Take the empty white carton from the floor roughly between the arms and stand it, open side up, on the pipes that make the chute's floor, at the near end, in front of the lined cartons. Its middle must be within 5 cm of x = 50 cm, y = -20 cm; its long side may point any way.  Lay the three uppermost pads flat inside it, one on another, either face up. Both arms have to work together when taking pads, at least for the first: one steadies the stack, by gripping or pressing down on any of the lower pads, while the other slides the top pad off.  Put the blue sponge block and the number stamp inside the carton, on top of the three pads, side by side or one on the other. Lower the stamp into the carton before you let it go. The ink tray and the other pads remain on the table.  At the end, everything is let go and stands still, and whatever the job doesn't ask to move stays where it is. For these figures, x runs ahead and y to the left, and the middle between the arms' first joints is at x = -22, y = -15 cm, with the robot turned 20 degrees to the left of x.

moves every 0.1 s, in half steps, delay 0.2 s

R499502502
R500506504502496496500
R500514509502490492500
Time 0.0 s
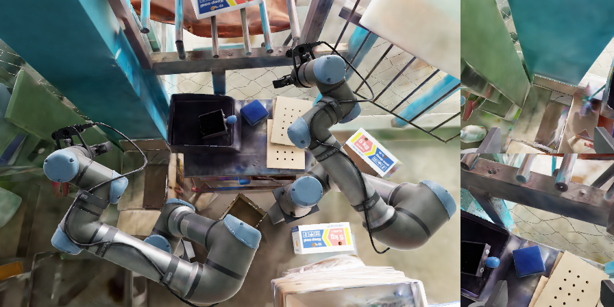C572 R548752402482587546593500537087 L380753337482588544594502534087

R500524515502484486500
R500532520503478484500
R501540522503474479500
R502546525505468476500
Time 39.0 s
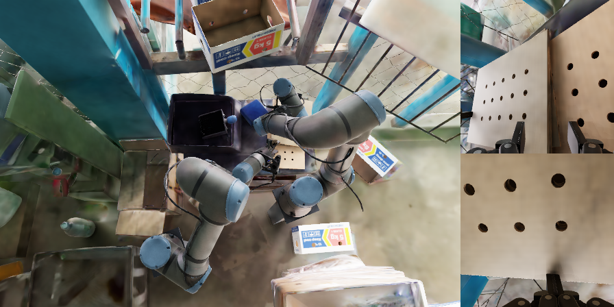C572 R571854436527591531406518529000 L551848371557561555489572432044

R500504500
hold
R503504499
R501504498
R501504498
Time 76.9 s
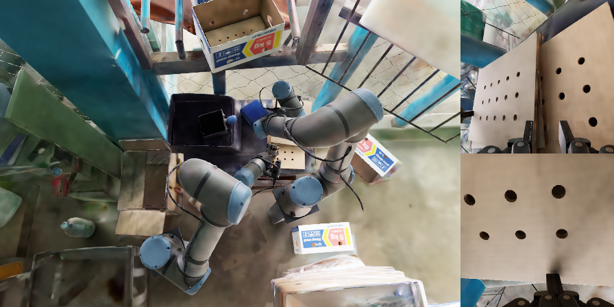C572 R571856434527591531406518530000 L551850366556560557492572432027

R500496500
R500492500
R502492510
R505492522
R508496530
R508498530
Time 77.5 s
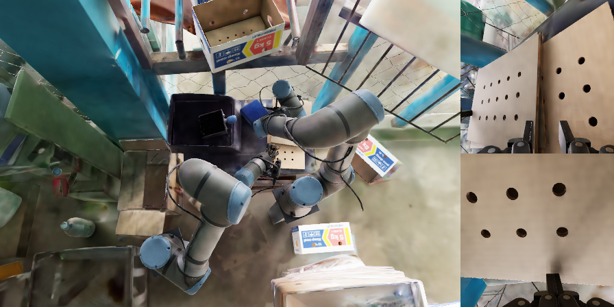C572 R571855435527591531406518529000 L551850366556560557492572431027

R505502522
R504504515
R502508505
R499508502
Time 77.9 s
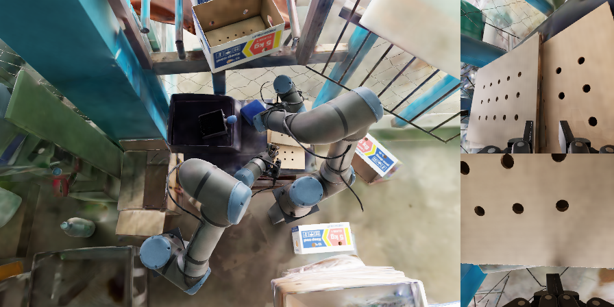C572 R572855440527591531406518530000 L551850366556560557492572431027

R498508495
R497506488
R496504480
R495502478
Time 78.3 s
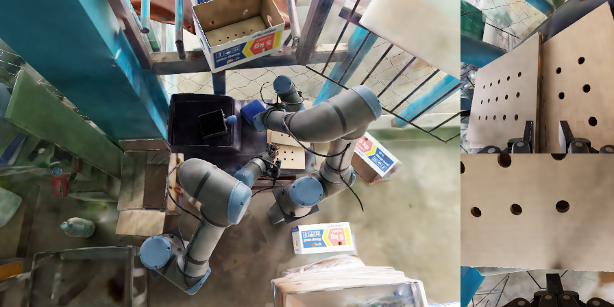C572 R572856440527591531406518529000 L551850366556560557492572431027

R496498485
R497498488
R497498488
R497500483
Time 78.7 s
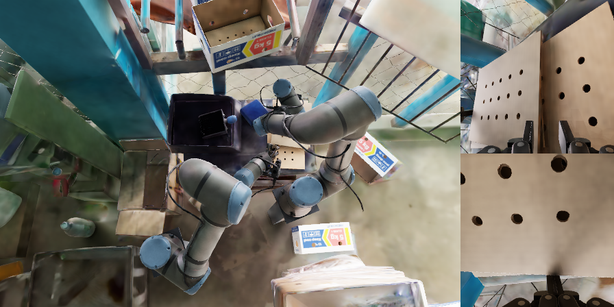C572 R572857436527591531406518529000 L551850366556560557492572431027

R496498485
R496498485
R496498485
R497498488
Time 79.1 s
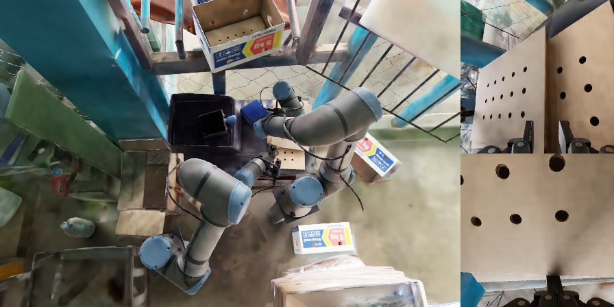C572 R571857433527591531406518529000 L551850366556560557492572431027

R497498492
R499498493
R497498492
R498498490
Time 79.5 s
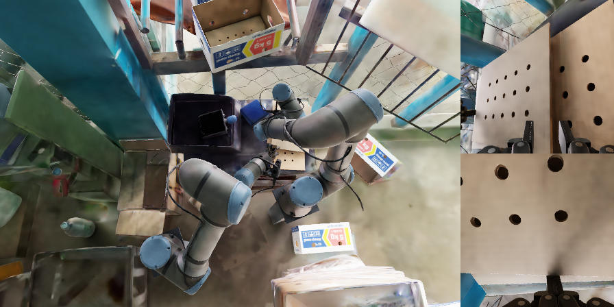C572 R571857431527591531406518529000 L551850366556560557492572431027

R497498492
R499498493
R498498495
R498498495
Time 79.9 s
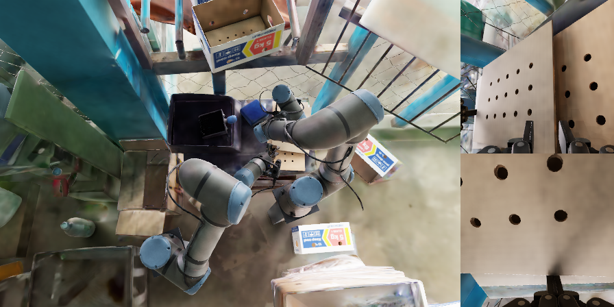C572 R571857430527591531406518529000 L551850366556560557492572431027

R500498500
hold
R502498505
R500500504
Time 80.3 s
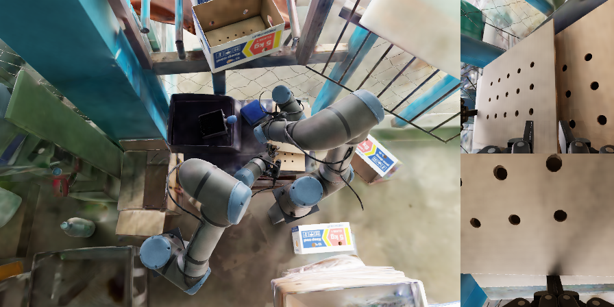C572 R570857429527591531406518529000 L551850366556560557492572431027

R501500507
R499500506
R501500507
R500500504
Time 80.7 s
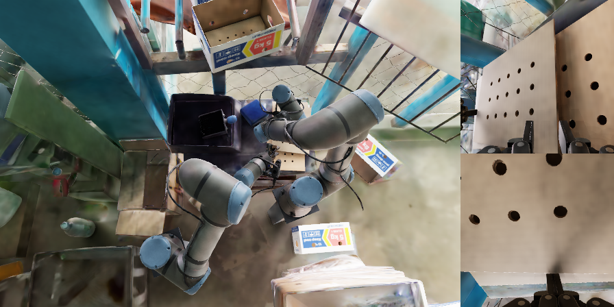C572 R571857430527591531406518530000 L551850366556560557492572431027

R500502504
R500502504
R500502504
hold
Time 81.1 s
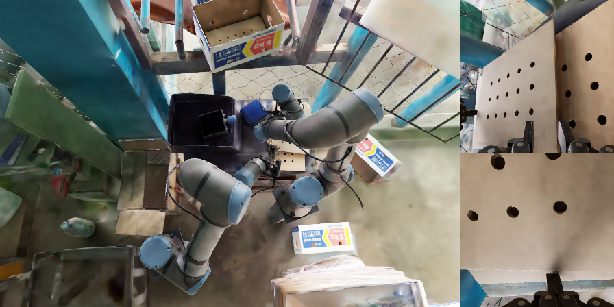C572 R571857431527591531406518530000 L551850366556560557492572431027

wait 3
L499512502
L497524501502502501500
L498524508
L501516512
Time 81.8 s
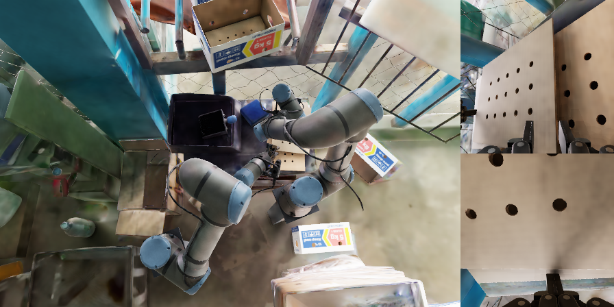C572 R571857431527591531406518530000 L551851366556560557491572431027

L501506521
L503504521
L501488516509500500500
L502474505519500498500
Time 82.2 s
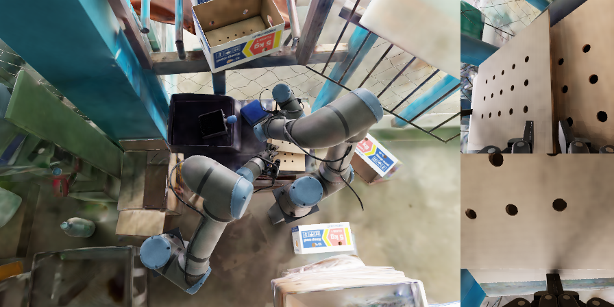C572 R571857431527591531406518530000 L551854369556560557491573432027

L499458502528500497495
L500454500529502496495
L502448505530500496493
L501444507531500495500
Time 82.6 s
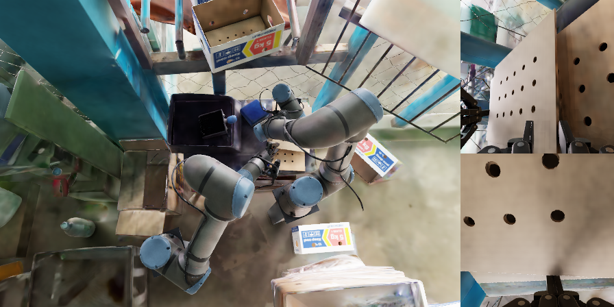C572 R571857431527591531406518530000 L551848371557552563492581441025

L502450514528500497500
L502460519521500497500
L502478519512500499495
L502488514507500499495
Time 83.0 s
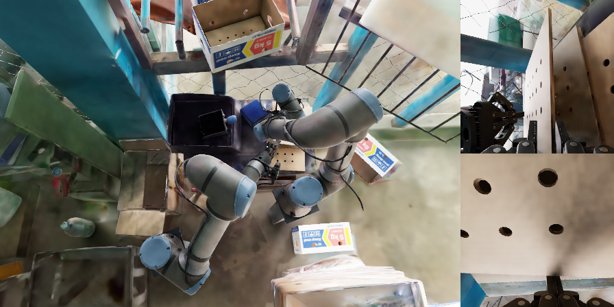C572 R571857431527591531406518530000 L551839372559538571494590457020

L500496509504500500495
L501498507
L500498509
L500498509
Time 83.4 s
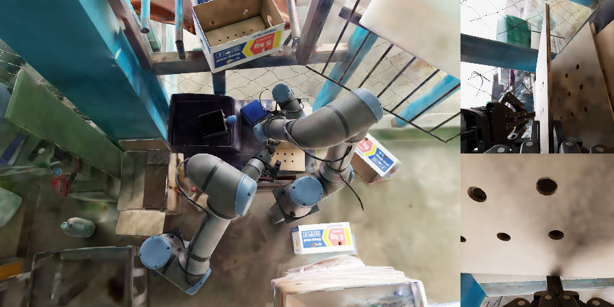C572 R571857431527591531406518530000 L552837375559534573495592461015

L501498507
L500498504
L500498504
L500496504503500499500
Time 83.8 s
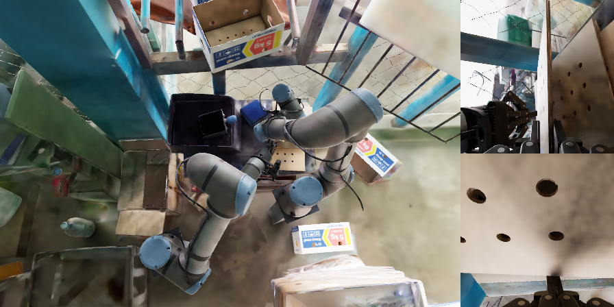C572 R571857431527591531406518530000 L552837376559534573495592461015

L502496505
L502496505
L502498505
L500500504
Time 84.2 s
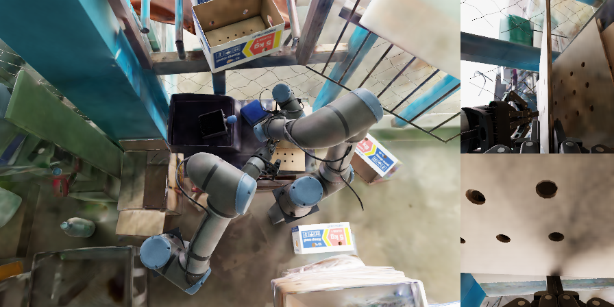C572 R571857431527591531406518530000 L552836377559533574495593462015

L500498504502500501500
L500498504
L501498507
L500498504
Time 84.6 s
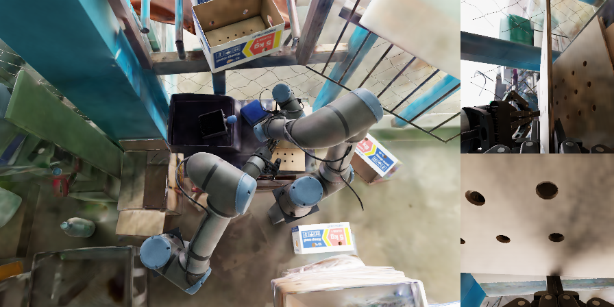C572 R571857431527591531406518530000 L552836378559533574495593463015

L500500504502500501484
L500500500502500501484
L500500500503500499484
L500498500501500498493
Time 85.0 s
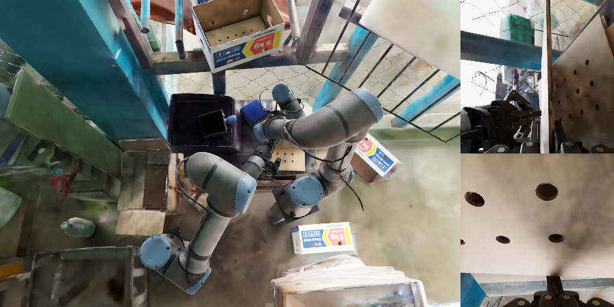C572 R571857431527591531406518530000 L552836379559533574495593463011

L500500500500500500493
L500498500500500500493
hold
hold
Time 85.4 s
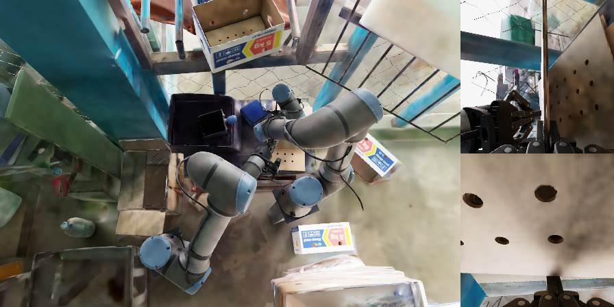C572 R571857431527591531406518530000 L552836379559532574495593464006

hold
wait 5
L499498488
L498496477
L497494468
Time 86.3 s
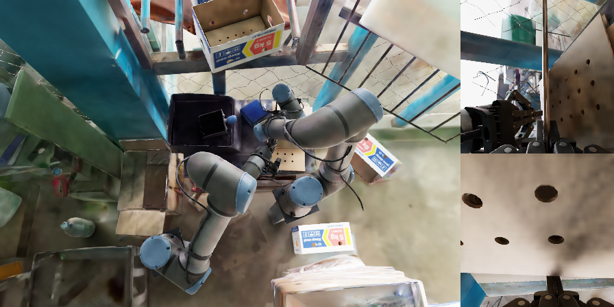C572 R571857431527591531406518530000 L552836379559532574495593464006

L495494467
L495492467
L495492467
L488474464492504503493
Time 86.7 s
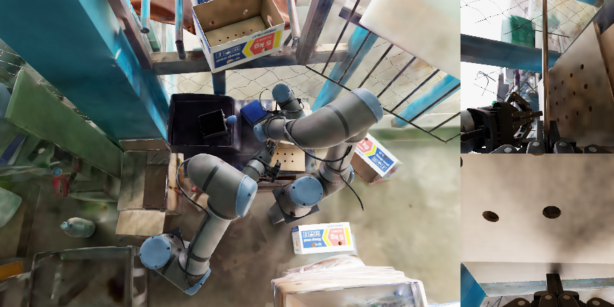C572 R571857431527591531406518530000 L551835373559532574495593464006

L478458457485506508493
L464430444474510512493
L456420433472510513493
L449408425469512514493
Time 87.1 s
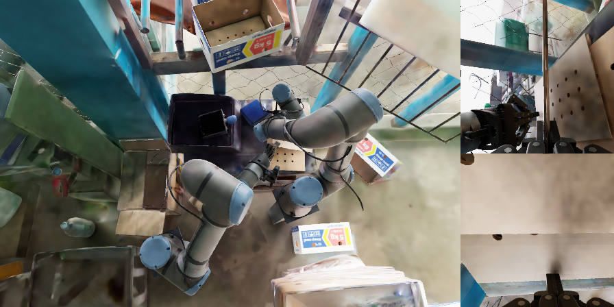C572 R571857431527591531406518530000 L548830366559538571491590458006

L449408424468512516493
L446406426467510513493
L444406430468506512493
L436406444469498505493
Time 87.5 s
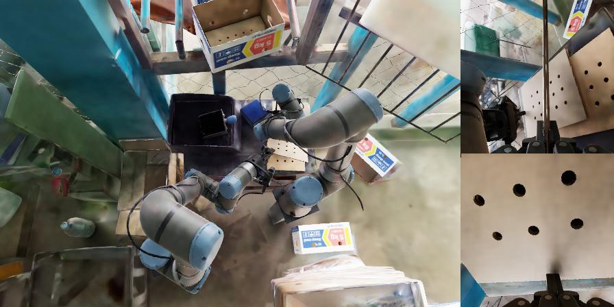C572 R571857431527591531406518530000 L539813353559557557480579442006

L430404452470492499493
L424400465468484492493
L420400467469480490493
L419400471469476490493
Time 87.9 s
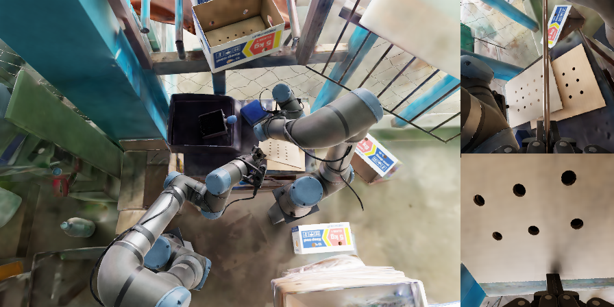C572 R571857431527591531406518530000 L527797342557569545479565427006

L419400469469476490493
L419400469469476490493
L419400469469478490493
L419400471469478490493
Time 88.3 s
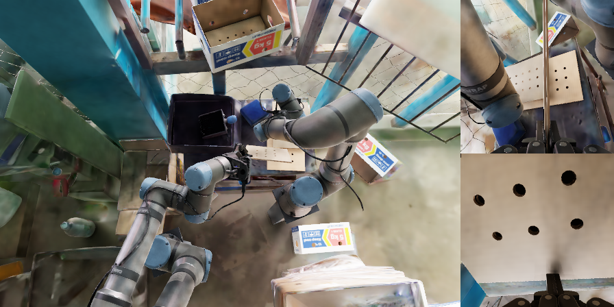C572 R571857431527591531406518530000 L512779337555574539494550413006

L419400471469478490493
L419400471470476488493
L419400469470476488493
L419400469470478488493
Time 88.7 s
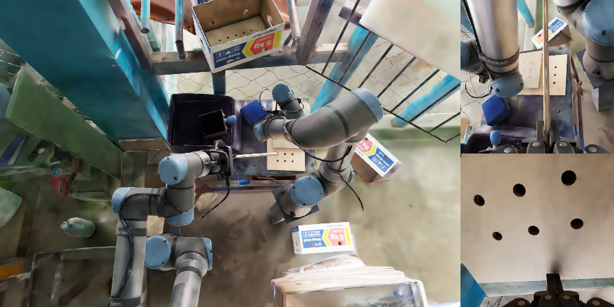C572 R571857431527591531406518530000 L497761331555578531510531406006

L421402470471478491493
L431408483475476488493
L443414495481474484493
L463426518490470480493
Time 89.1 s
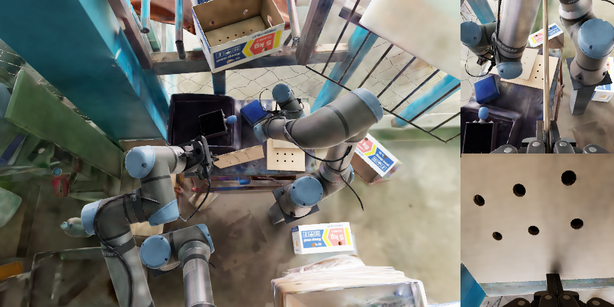C572 R571857431527591531406518530000 L483743325556579525525512404006

L479434532498468477493
L492442545503464475493
L494442550506464474493
L496444551506464474493
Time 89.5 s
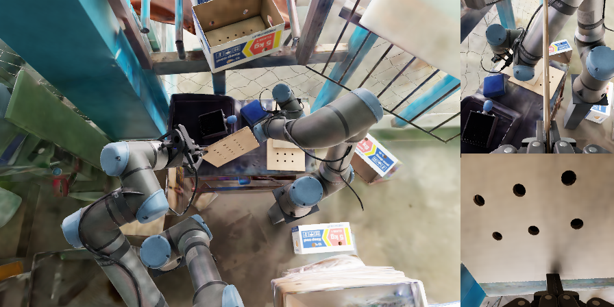C572 R571857431527591531406518530000 L476730328560574531544502410006

L496446551506464474493
L497446549506464474493
L497444549506464474493
L497444549506464472493
